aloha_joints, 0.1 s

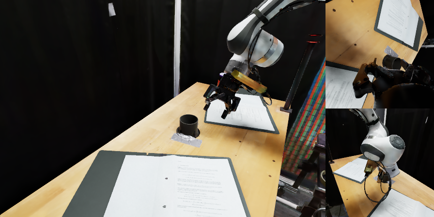R joints -9 22 8 -124 51 143 -5, 577 70 104, 14 50 -85, 62 63 47, 88. Camera 358 661 474, 55 -67 -50, -77 -63 -1
[-0.158, 0.386, 0.144, -2.170, 0.893, 2.500, -0.086, 1.00]

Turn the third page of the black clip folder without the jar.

[-0.179, 0.322, 0.216, -2.299, 1.079, 2.533, -0.230, 1.00]
